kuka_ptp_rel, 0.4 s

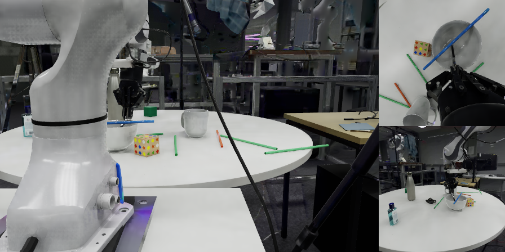R joints -6 19 6 -122 5 131 26, 532 13 99, -17 9 -98, 50 87 -1, 9. Camera -490 -190 262, 98 0 -19, 0 -100 0

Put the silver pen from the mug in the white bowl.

PTP_REL {A1 0.17, A2 -0.08, A3 -0.17, A4 -0.03, A5 0.12, A6 -0.05, A7 -0.06}
GRIP(0.3)
